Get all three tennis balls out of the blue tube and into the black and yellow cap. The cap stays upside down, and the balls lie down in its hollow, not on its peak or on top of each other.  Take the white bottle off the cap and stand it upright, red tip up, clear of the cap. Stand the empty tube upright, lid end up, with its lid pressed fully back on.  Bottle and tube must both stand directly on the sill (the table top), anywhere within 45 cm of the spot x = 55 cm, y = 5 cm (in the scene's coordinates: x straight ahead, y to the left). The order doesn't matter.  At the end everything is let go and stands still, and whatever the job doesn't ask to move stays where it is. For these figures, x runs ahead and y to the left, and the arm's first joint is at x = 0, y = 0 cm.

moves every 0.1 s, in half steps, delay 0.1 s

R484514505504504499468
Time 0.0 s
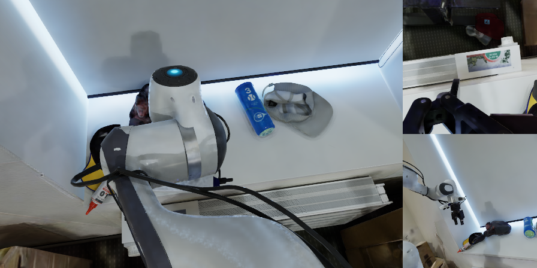C563 R480674301492597475400492501087e528571210

R466528509509508498468
R436550515516516498471
R412568518519524495480
R396582520522528495489
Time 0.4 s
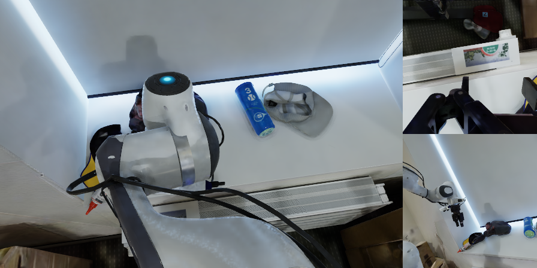C563 R473679303491598483400492506058e526572212

R392588524523530494500
R393592529525532493500
R394592530526532495500
R392592531526532495500
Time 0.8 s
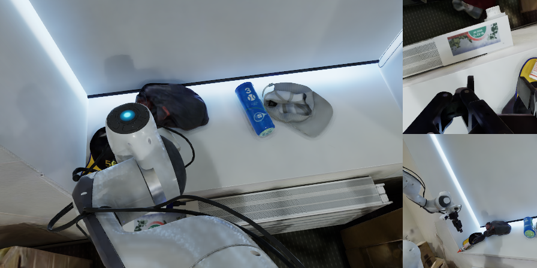C563 R457692307493600498402494519056e522573220

R389592531525532496500
R386592533525532496500
R380590536524532499500
R377590541524532499500
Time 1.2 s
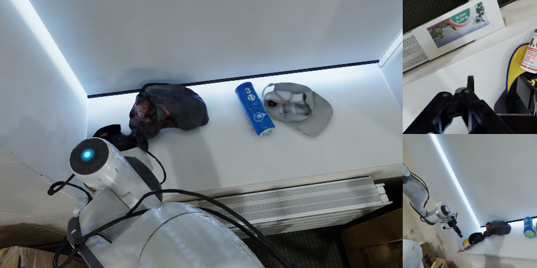C563 R442706310497599513405493532056e515578232

R377592544524534499500
R383588546524532499500
R389584547524530499500
R409568543520524500500
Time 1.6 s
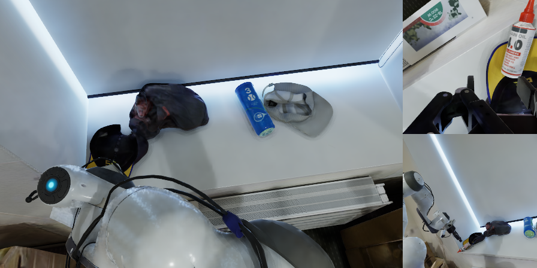C563 R426719313501597525411490544056e505586243

R428552538517520499500
R458528533512514499500
R478510527508510497500
R490500523506506498500
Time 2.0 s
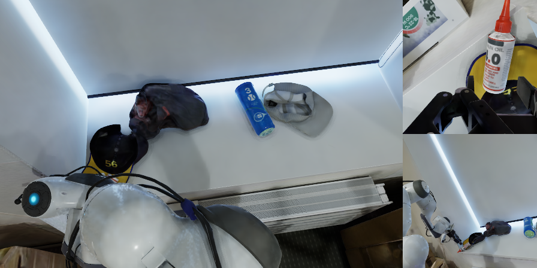C563 R417726316502595530414487549056e497592248

R496494518505506496500
R498494514505504496500
R499496511503504498500
R499498508
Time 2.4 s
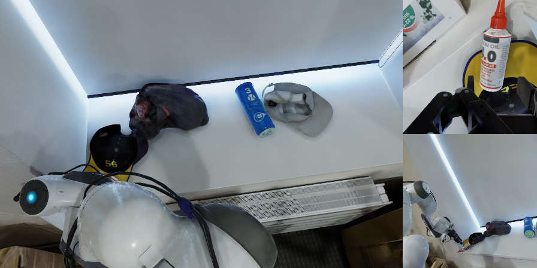C563 R417725317503595531414486550056e496593248

R499502506
hold
hold
hold
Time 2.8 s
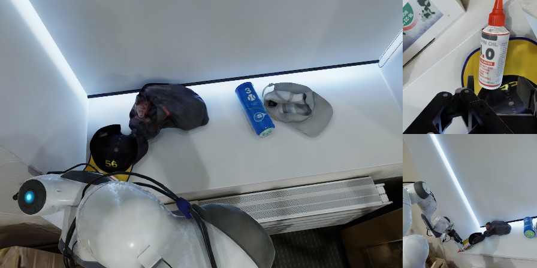C563 R417725318504595532415486551056e495594249

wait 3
R497520505
R490544510
R489570519
R486590524
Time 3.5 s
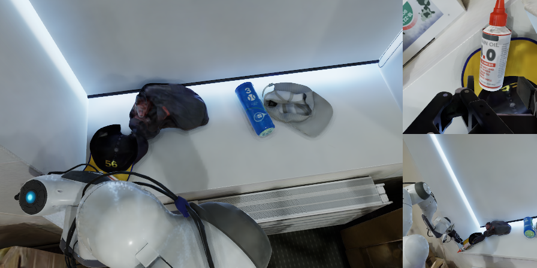C563 R417729319505595532415488551056e493596250

R484586525
R484576525
R485548520
R484524512
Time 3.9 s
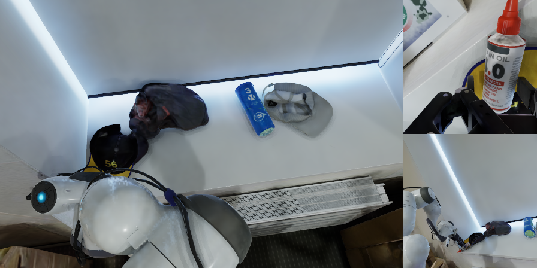C563 R418741322506595532415489551056e490603254

R485506507
R487498503
R490498500
hold
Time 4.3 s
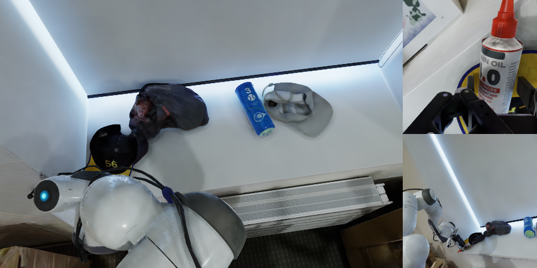C563 R415741323504595532415487551056e489605255

hold
hold
R504502499
R503502498
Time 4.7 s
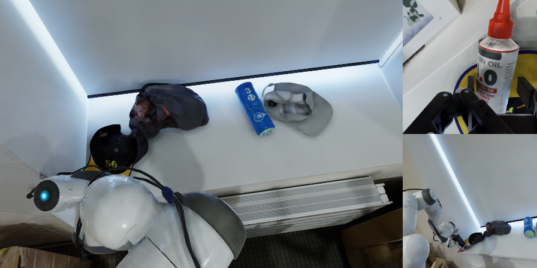C563 R415742323504595532415486551056e488605255

R503502498
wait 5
R502498499500500500460
R502498499500500500460
R502496499502500499460
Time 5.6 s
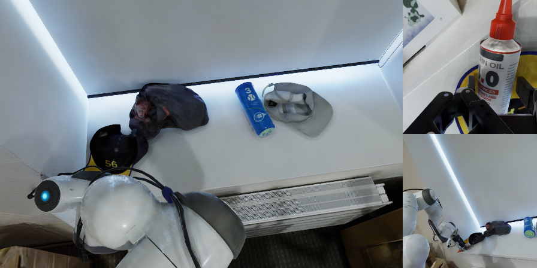C563 R415742323504595532415486551045e488605255

R502496499502500499460
R503496500500500500460
R503496500500500500460
R511474501500500500460
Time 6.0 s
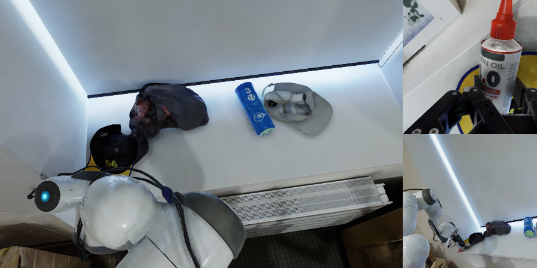C563 R415742323504595532415486550040e489604255

R520450502
R535416506498502501490
R551386506495502504490
R568390512485508517490
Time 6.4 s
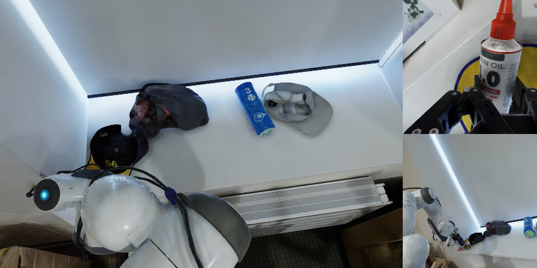C563 R417735325503594533416484552040e493600254

R581404515475510530490
R583438518468514540490
R581466522465514546490
R571484523464516548490
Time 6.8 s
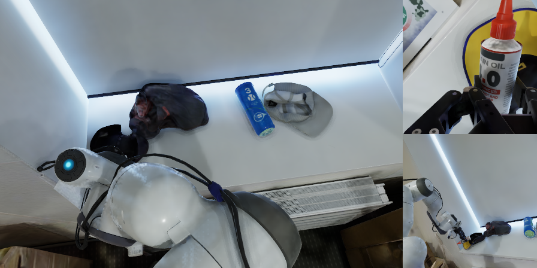C563 R428724329489597520425478562040e506593255

R560490521464516551490
R551490523465516553490
R545492528466516554490
R542492533468516556490
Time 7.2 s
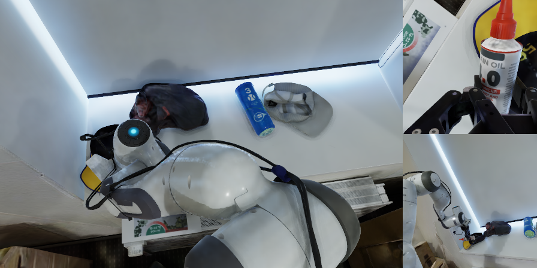C563 R440723332467594505438475575040e524593261

R537492537467518559490
R534490540467518562490
R532488541465518563490
R531484542465518563490
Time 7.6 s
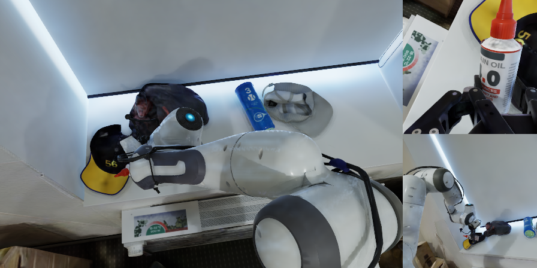C563 R450725336445584496454475585040e545601268

R527478547465518566490
R526472553466520567490
R528468555468520569490
R530466558468522569490
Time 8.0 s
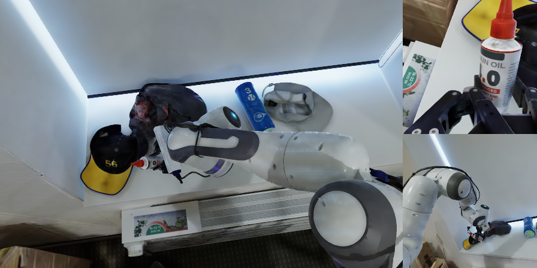C563 R458726340425566490471482594040e565614271

R533464561468522569490
R537464563469522570490
R538464564470524569490
R533492561475522563490
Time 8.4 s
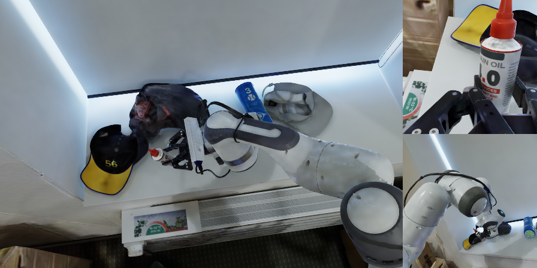C563 R466726345410542489486494599040e578630271

R528522555481518553490
R515536544491512540490
R503540536497508528490
R495520532502504522490
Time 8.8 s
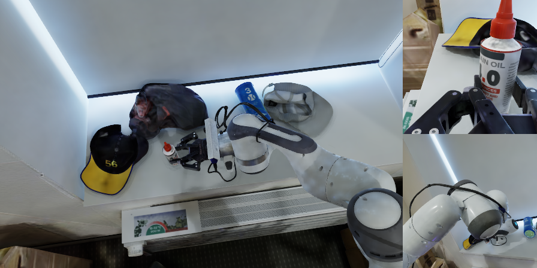C563 R470734348403525493494502600040e584645271

R494502531504502515490
R497492528506502511490
R498494527505502506490
R498496527505502506490
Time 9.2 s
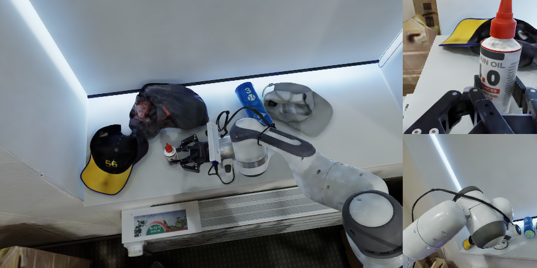C563 R469736349402521494494502600040e584650271

R500498526505502506490
R501498524505502506490e483500514
R501498524505502506490e484500512
R503498523505500506490
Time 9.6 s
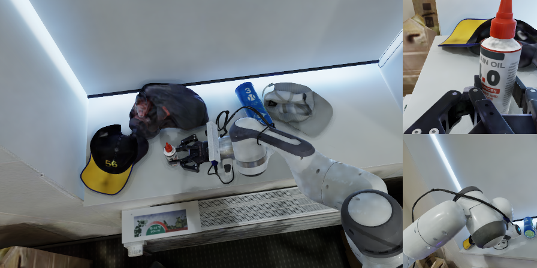C563 R469736349402520494494502600040e584651272

R502496522505500503490
R503496520505500503490
R502496519
R506498513
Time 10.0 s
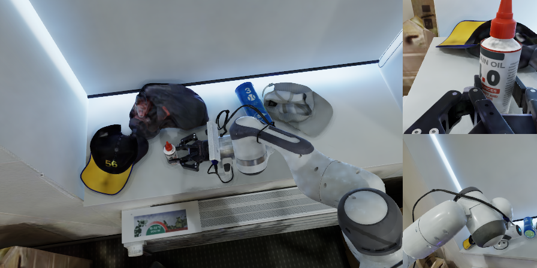C563 R469736351402519494494501600040e583651272

R505498506
R504500502
hold
R502498496
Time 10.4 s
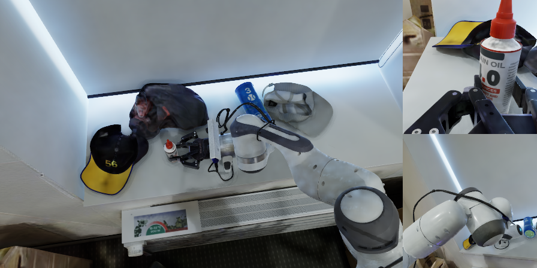C563 R469736352402519495495500600040e582651273

R502498496
R502498496500500500540
R502498496500500500540
R502498496500500500540
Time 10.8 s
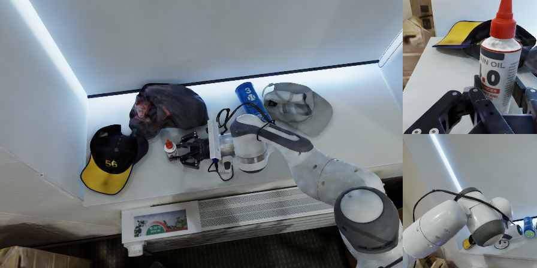C563 R469736352402519495495500600046e582651273

R502496496500500500540
R522482498500500500532
R540468499500500500524
R574446503503494498515
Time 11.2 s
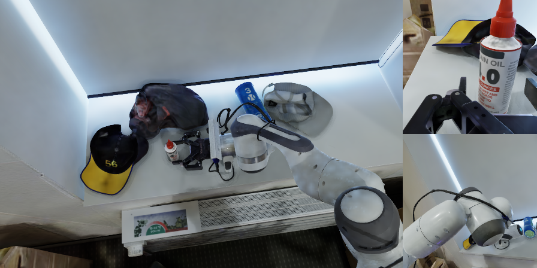C563 R471735353402519495495499600081e583649272

R601430505505490493506
R604430512515476483500
R597440520522462473500
R579456527527452463500e447434526
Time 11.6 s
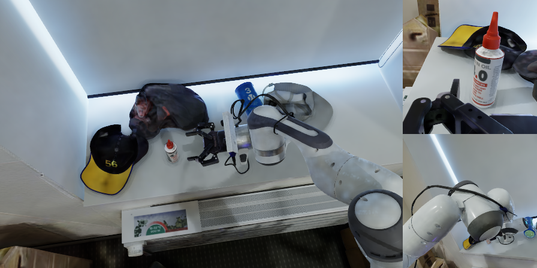C563 R486725355403523488486491599088e584641270

R563468535529448459500e425446541
R555478541531446455500
R553482545534446456500
R559486545535446457500
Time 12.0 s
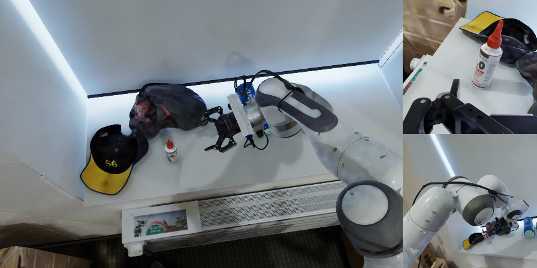C563 R495717359416544470458481589088e576633274

R567490546536446459500
R573498547536448462500
R577504549536448462500
R578510548534448463500
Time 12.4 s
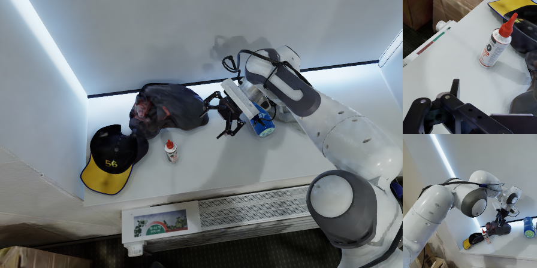C563 R503712365437566460431476569088e564630279

R578514548534448463500
R577518549534448463500
R578522548534448463500
R580526547535448460500
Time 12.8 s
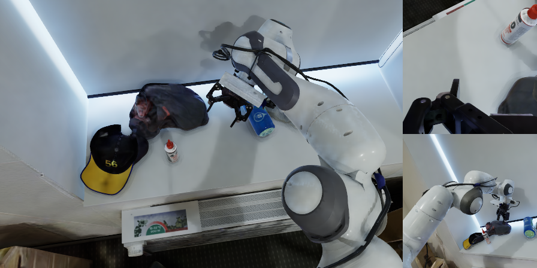C563 R513711372462583461412480543088e555628282

R581530545533448461500
R583534547534448463500
R581540551537448463500
R581546548537448463500
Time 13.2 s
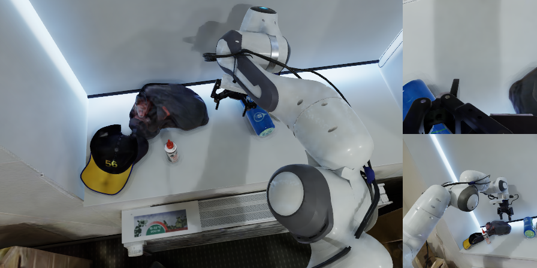C563 R523711379488595470401492515088e550625282

R581548541536446462500
R577548536536446462500
R574546533536444462500
R569542527533446464500e509448473
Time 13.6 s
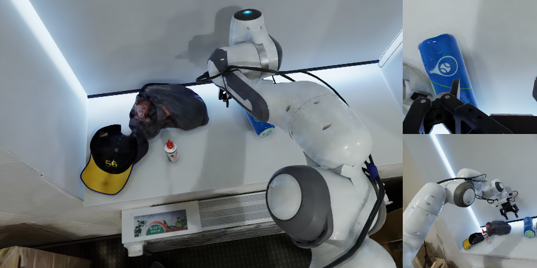C563 R533715388512599490401511490088e550619280

R563540519528450468500e512452473
R551534510521460475500
R537530504518468481500
R518528496510478490500
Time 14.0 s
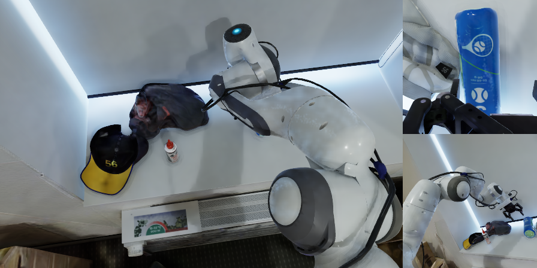C563 R542716393527596506408528474088e550614277

R507526492505484493500
R500526490502488499500
R497528492503490500500
R498528494501492502500
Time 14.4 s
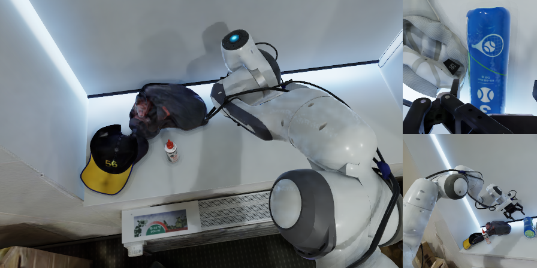C563 R543716392530595509410531470088e550612276

R498530494501492502500
R499528496
R498520497
R496510501
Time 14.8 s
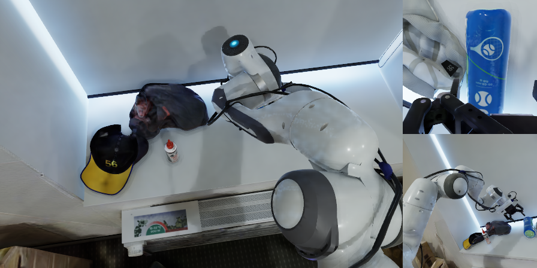C563 R544719391530595510411531468088e551612276

R495504504
R494500505
R494502505
R497502505
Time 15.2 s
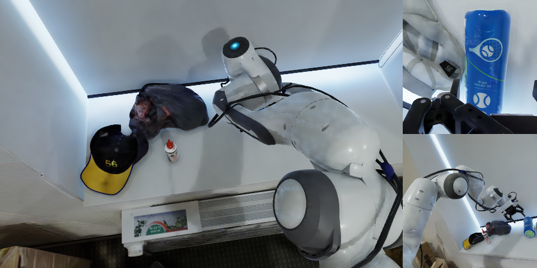C563 R543719391529595511411531467088e552612276

R498504504
R501504504
R501502504
R501500504
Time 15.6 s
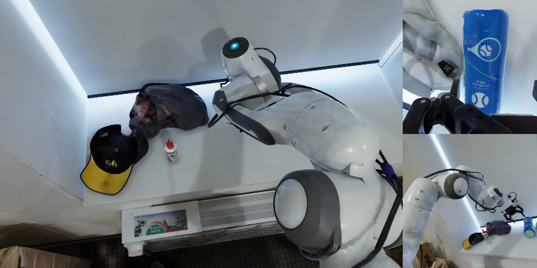C563 R543720391529595511411531467088e552612276

R501498504
hold
hold
hold
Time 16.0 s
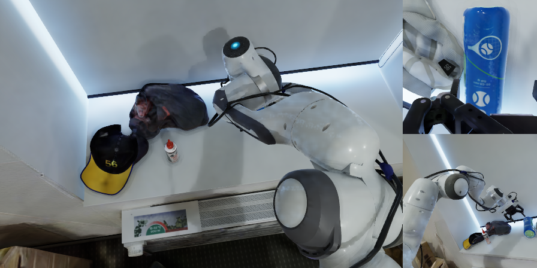C563 R543720392528595511410530468088e552613276

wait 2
R501514512
R501528527
R504550550
R503568569499498498500
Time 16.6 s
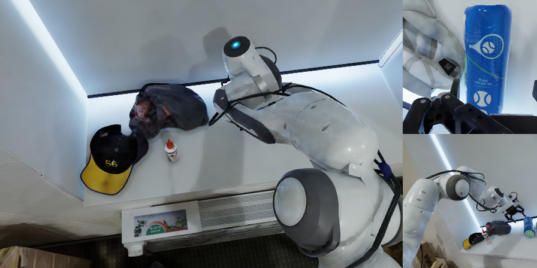C563 R544722394528595511410530467088e552617278

R506580569
R510586564
R513580549500498497500
R515570539
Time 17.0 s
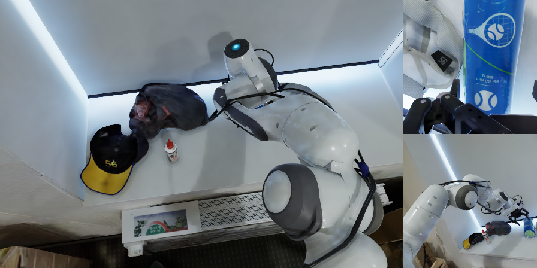C563 R545734401528596510411529466088e550629283

R516554530
R514542527
R507524522
R500510520505498496500
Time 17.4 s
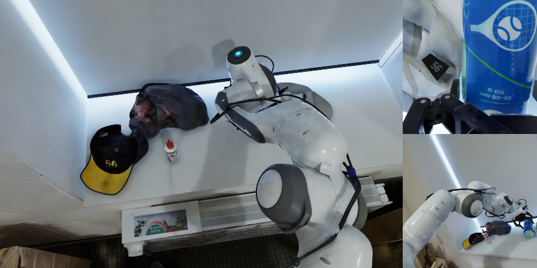C563 R548743403528596509410529466088e549637286

R496500518505498496500
R495494517505498496500
R496494514505498496500
R497494512
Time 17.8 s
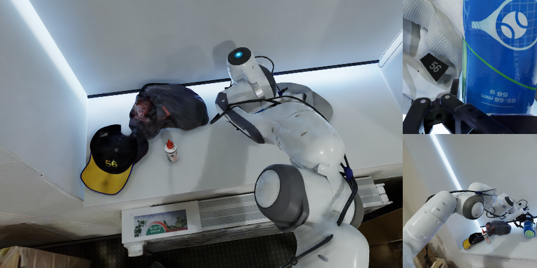C563 R548743404528596509411529466088e549638286

R496496511
R496498508
R498498504
hold
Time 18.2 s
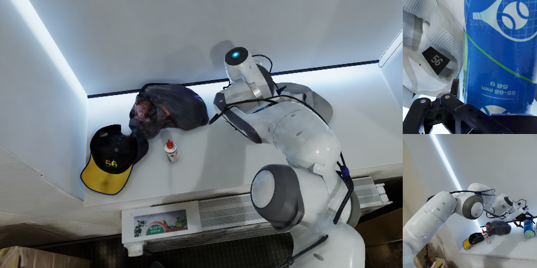C563 R547743405530595511412532465088e547639286

hold
hold
hold
hold
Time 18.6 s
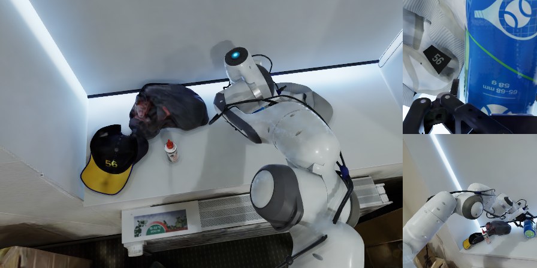C563 R547743405530595511412532466088e547639286

hold
R498500497500502503460
R499500496500500503460
R500498497500500503460
R500498497500500503460
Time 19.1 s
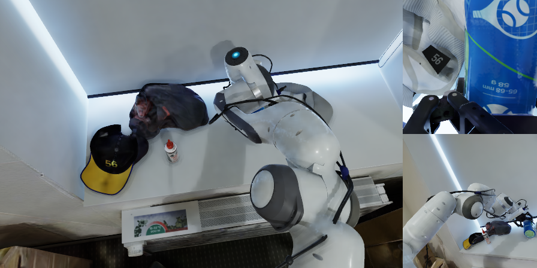C563 R547743405529595511411531466076e547639286

R499498496500500503460
R499498496498500501460
R495484491495500509490
R492468486492498519490
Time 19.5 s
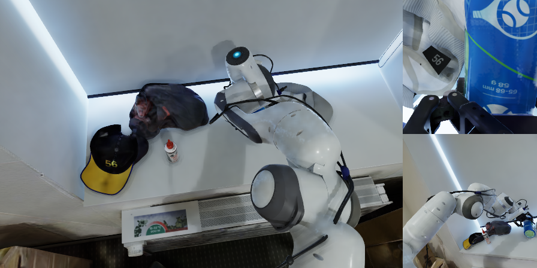C563 R547743405528595511411530467076e549638286

R488444479488498530490
R489424470483498536490
R489408463479496542490
R486402460479496545490
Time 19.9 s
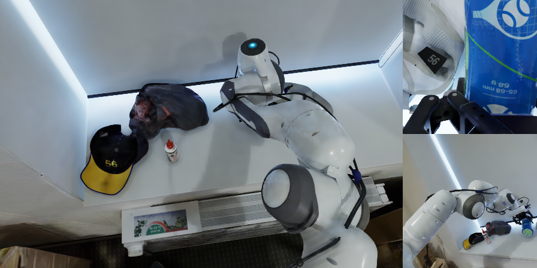C563 R545735403509599505406510466076e554636284

R482404458482492545490
R482408458486490547490
R480420455494486548490
R480428449503482549490
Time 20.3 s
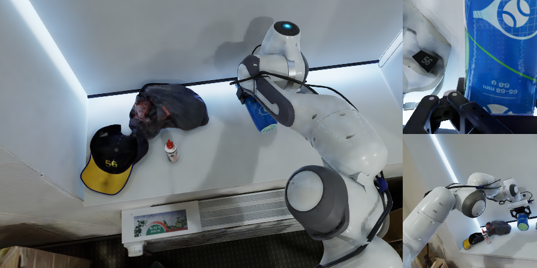C563 R542722399483599500408484464076e563632280

R483444440514476547490
R483456437525474544490
R482466432532474541490e608450410
R480474429535472538490e605464407
